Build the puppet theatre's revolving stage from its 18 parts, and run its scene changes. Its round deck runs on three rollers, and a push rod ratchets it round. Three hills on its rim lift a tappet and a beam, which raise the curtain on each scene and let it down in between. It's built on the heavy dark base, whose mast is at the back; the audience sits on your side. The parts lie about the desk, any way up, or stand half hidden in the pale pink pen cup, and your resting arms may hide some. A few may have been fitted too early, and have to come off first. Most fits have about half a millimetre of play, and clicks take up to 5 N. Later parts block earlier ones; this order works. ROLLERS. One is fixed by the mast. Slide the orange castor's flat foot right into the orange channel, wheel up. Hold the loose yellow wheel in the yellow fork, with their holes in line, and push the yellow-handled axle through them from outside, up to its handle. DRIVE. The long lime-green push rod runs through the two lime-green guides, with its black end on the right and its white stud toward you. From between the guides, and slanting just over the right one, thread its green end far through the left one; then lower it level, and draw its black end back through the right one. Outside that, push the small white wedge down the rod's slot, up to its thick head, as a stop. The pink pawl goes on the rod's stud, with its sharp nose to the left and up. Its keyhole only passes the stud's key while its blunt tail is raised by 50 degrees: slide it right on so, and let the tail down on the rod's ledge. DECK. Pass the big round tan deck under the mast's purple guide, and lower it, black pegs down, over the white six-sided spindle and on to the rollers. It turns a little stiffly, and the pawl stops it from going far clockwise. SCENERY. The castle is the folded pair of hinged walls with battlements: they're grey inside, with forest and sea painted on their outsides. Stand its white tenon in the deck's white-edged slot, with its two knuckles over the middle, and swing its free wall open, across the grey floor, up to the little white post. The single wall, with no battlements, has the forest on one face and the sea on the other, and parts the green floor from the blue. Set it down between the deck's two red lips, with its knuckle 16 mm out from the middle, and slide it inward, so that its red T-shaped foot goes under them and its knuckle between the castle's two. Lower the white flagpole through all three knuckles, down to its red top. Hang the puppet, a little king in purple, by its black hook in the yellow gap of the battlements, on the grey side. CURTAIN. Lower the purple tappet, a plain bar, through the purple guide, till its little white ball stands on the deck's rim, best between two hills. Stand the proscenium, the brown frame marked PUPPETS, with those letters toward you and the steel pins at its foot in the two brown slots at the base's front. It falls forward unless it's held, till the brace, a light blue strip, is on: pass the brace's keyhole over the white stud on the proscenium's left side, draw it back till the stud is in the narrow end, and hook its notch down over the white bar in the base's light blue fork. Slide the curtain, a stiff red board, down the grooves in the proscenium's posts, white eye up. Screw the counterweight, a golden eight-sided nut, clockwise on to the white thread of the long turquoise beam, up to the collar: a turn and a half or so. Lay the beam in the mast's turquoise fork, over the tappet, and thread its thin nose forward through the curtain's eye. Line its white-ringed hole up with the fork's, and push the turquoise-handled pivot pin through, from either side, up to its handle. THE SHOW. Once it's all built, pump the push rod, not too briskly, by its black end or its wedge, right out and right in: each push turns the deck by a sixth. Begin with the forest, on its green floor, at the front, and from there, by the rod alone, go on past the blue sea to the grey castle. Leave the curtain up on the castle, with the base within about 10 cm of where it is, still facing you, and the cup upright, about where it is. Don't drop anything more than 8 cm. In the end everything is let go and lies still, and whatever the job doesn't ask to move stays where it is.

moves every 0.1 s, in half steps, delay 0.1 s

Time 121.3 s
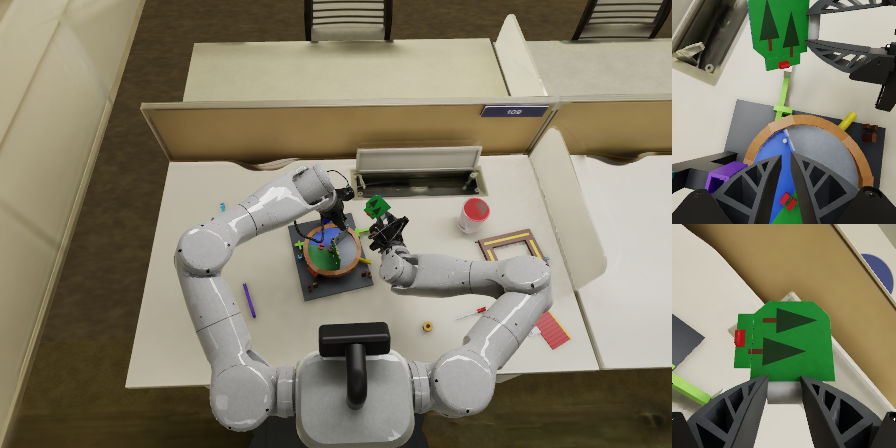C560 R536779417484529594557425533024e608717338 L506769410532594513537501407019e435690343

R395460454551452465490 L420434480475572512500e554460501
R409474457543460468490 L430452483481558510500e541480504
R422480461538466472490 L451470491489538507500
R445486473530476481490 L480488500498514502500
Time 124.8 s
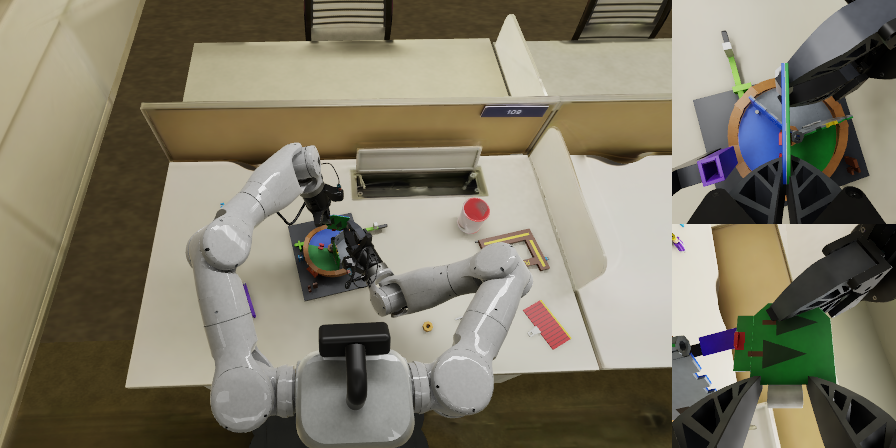C560 R512771406452498588523403510035e599718345 L498769405529595490498490401004e442687344

hold
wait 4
R510500483 L500500502
R519500464
R544512460492492497500
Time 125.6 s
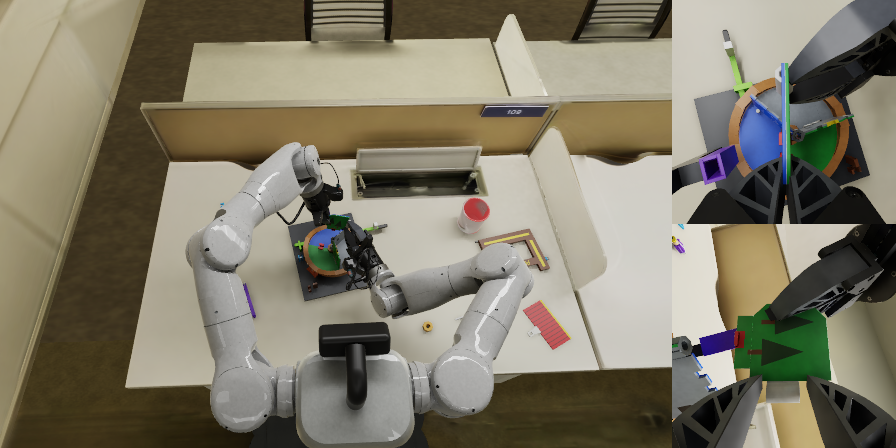C560 R513770403452498588523403510035e602715342 L497769405529595490499490401004e442688344

R563522464485482495500e571462447
R599534482469474491500e596430412 L490508497502504496496
R624542496453470489500 L480516496503508490496
R639526501452478487500 L451516495502512478496
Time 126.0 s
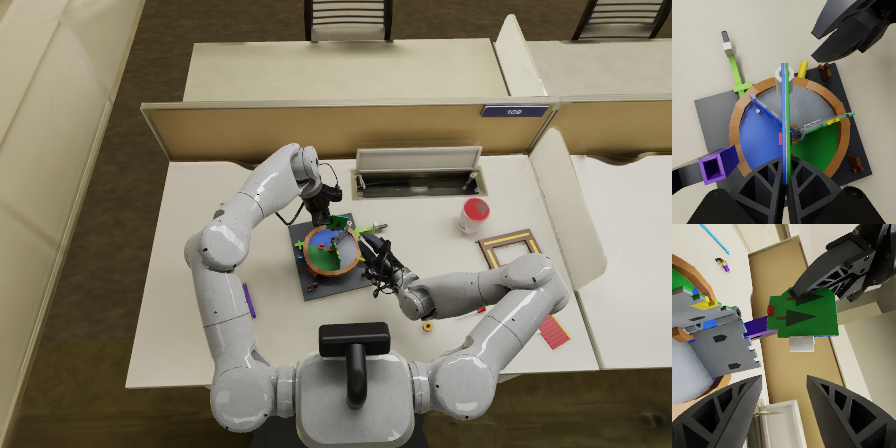C560 R529777397435520573513408537035e616706328 L495771405531594490495492400004e438689343

R640520496452484487500 L433512492501516470496
R635518485453486489500e553484384 L425542497504512476496
R635516483454490486500e536492412 L434574498506512481496
R630516477455492488500 L457582494505510487496
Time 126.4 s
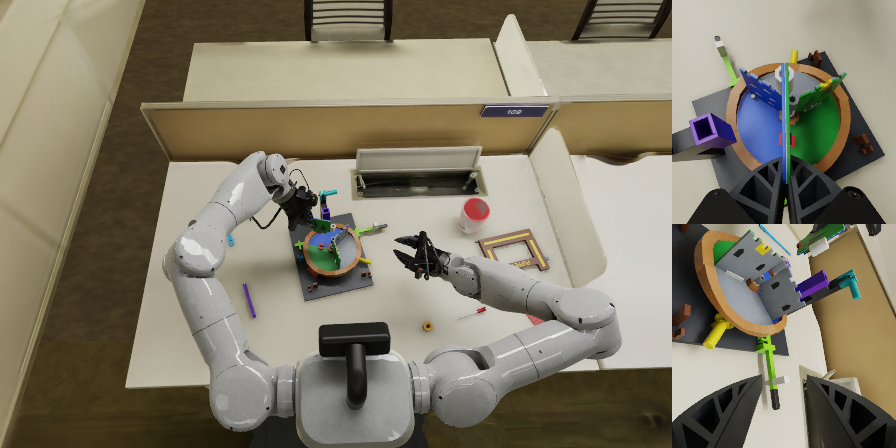C560 R555783392430550550497427569035e627696309 L483778404547588489481498402004e428695341

R628516474455492488500 L475576494503504494496
R629524465456492484496 L500554496
R627526464458492484500 L508540495e496530504
R622528456458492484500e492496521 L508520497e498520502
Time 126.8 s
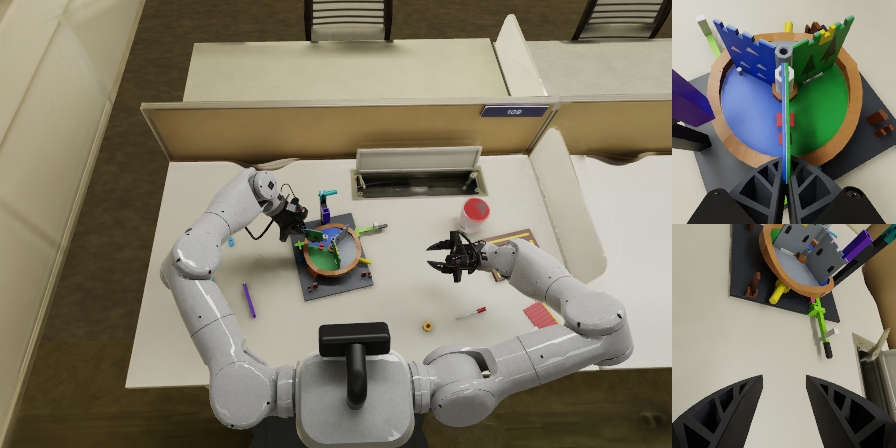C560 R580787384431569525486454588032e626691307 L480790404548587490479500402004e424701341

R620532450460492482500e498512518 L506506497
R609534447466494485500
R609538443468494483500
R604544436472492481500
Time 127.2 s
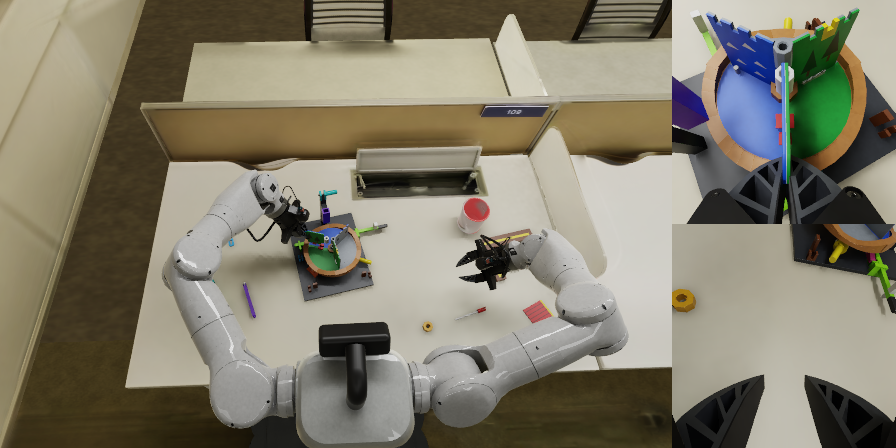C560 R603794372440580500476482595031e625693310 L481791404548587490479500402004e424703341

R598548432476492478500e515536490
R580548430482494480500e525538467
R559544442492498485500
R540532456495498488500
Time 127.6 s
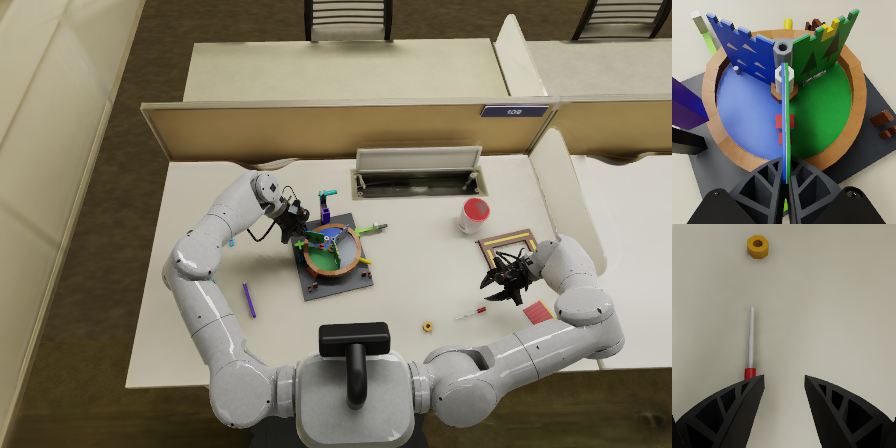C560 R621803359453587487469498595031e627697309 L481791404549587490479500402004e424703341

R525524465497498492500
R511512485e510514479
R499506494e509514485
R496502500
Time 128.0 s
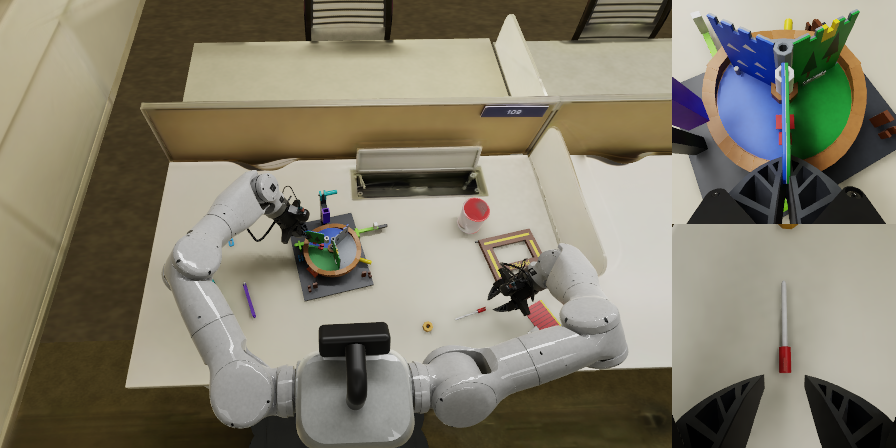C560 R624806355456589485468500595031e628699306 L481791404549587490479500402004e424703341

R498500500
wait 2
L504510500500500500504
L508518497
L506520495
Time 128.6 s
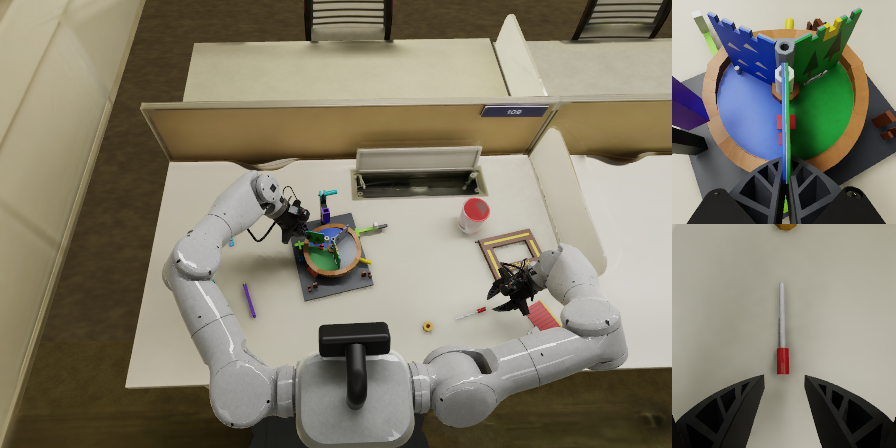C560 R624806355456589485468500595031e629699305 L482792404549587490480501402004e424704341

L502518498
L500516498
L498514498
L498512500
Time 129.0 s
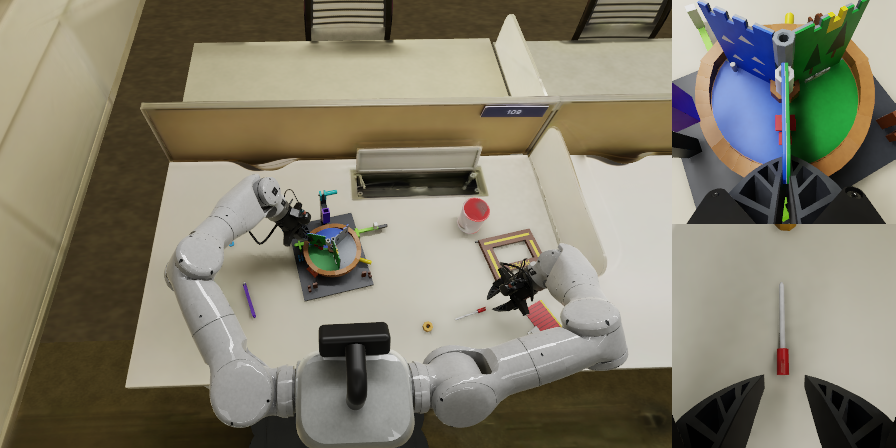C560 R624806355456589485468500595031e629699305 L482795403549587490480500402004e425705342

L498510500
L500508500
L500504500
hold
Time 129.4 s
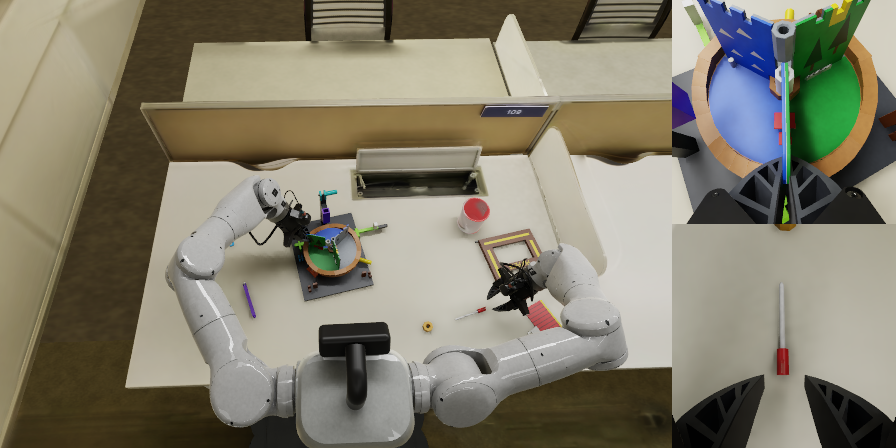C560 R624806355456589485468500595031e629699305 L482796403549587490480500402004e425706342

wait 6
L500502500498502502500
L502502500
L508502499
L510502497
